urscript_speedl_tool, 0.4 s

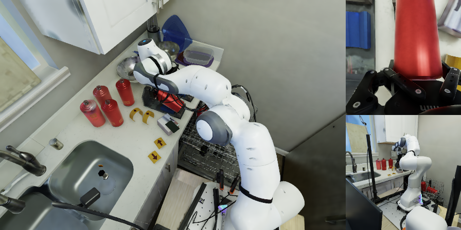R -74 780 680, 15 99 -4, -45 3 -89, 85. Camera 878, 0 83 56, 100 0 0

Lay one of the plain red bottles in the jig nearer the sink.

speedl(in_tool([-0.016, 0.000, 0.021, 0.00, 0.02, -0.01]), a=5)
rq_move(81)
